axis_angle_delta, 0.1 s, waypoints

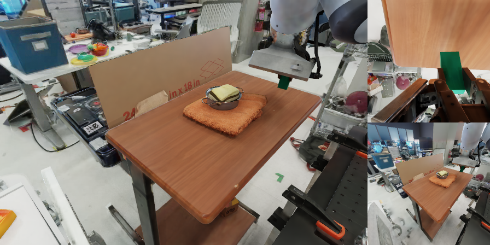R 542 -156 84, 14 -57 -81, 98 21 2, 28. Camera 287 476 343, 61 -54 -58, -66 -75 -1

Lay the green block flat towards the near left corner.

position: -1.5 0.2 2.3; rotation: 0.49 0.85 -0.20 1.9; gripper: 0.0
